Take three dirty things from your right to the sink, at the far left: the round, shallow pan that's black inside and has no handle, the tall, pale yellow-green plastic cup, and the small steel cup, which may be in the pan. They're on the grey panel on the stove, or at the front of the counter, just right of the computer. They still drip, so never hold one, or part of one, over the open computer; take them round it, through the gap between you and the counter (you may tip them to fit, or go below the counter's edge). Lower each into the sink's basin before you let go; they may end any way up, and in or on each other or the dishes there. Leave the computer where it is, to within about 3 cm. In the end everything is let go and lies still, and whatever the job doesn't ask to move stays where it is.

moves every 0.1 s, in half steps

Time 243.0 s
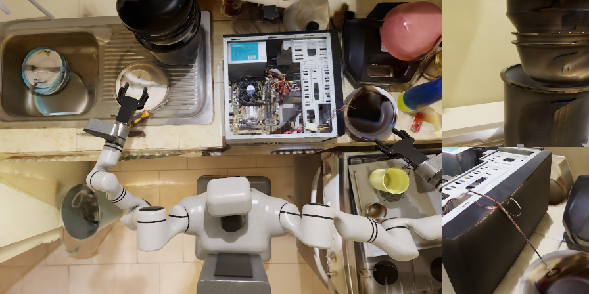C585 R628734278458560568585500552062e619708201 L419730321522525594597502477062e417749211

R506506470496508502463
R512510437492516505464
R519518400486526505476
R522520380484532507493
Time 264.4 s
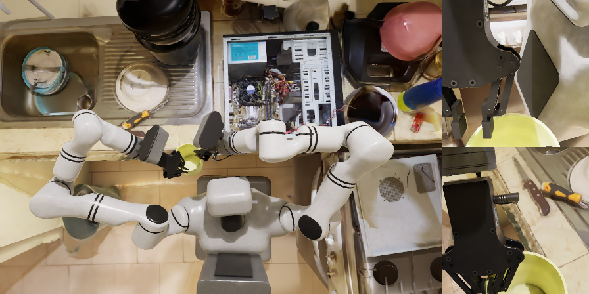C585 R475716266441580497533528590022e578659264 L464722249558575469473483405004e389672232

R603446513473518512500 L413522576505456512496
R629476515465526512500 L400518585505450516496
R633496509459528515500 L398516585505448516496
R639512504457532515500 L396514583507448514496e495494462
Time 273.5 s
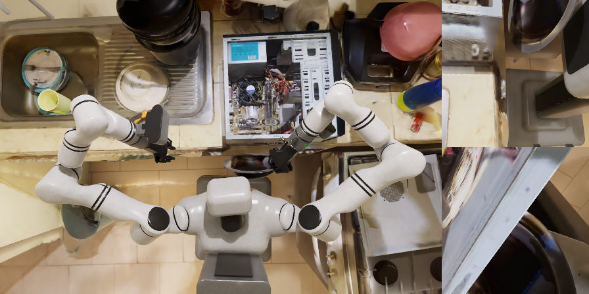C585 R528726247459571444557472423003e600674259 L456720260533591477494477403029e398668246

R368474507486486497498 L586466444481546493500
R378478506484486497498 L579468448482542495500e575486567
R404486505486488497498 L563474460484534497500e568482549
R422490501488490497498 L552478470488526497500
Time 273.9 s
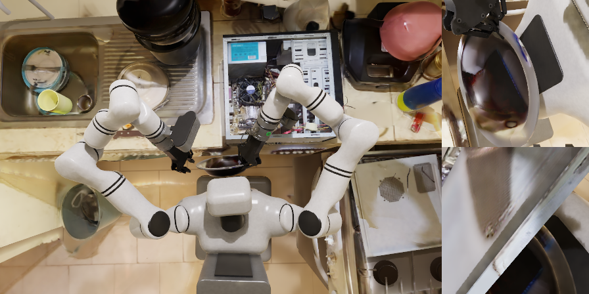C585 R507724250466567434560462430003e577676273 L470714251527586457469466411029e410667258

R458492497494494498498 L529488484494514498500
R479492493 L510496493
R496492496
R496494496
R496494496
R496494496
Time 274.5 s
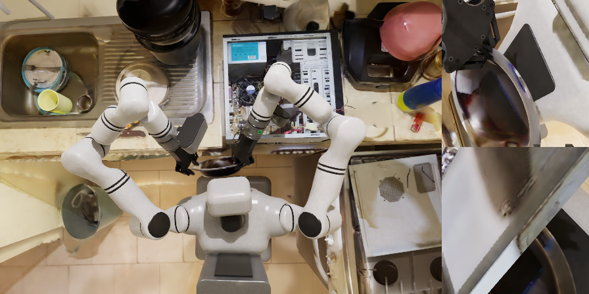C585 R504724250467566433561461431003e571677275 L472713249525586455464465413029e414666260

R496494498
hold
hold
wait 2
L512520493502504502500
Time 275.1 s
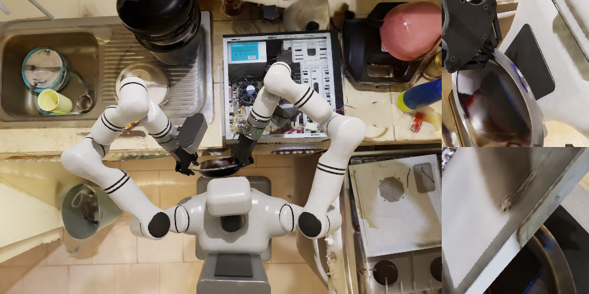C585 R503723249467566433562461432003e571677275 L473714249525586455465465413029e414667261

L523540484504510502500
L523548478504510502500
L516548477
L511538481
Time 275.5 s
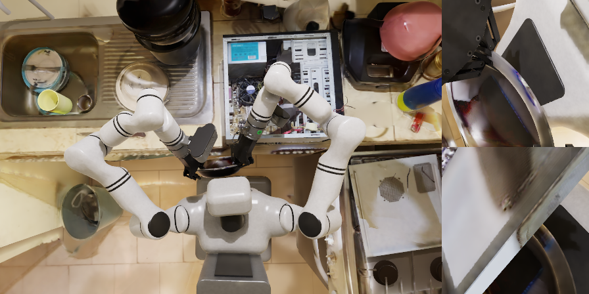C585 R503723249467566433562461432003e571677275 L476722245522587456461467414029e414669262

L507528487
L504516494500502500471e496496496
L502510496500500500471e498492494
L502502498500500500483
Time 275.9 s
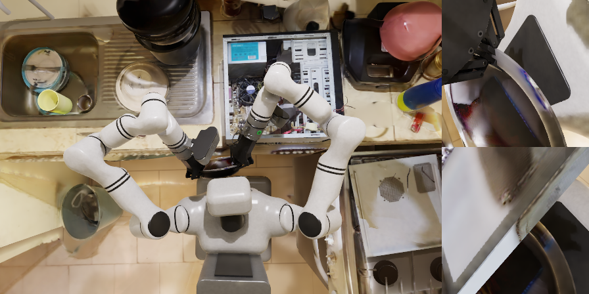C585 R503722249466565432563462432003e571677275 L477725244522587456461467414004e413669261

R504506504
R504506504
R504506504
R502506504
R502504502
R502504502
R502504502
R502504502500500498520
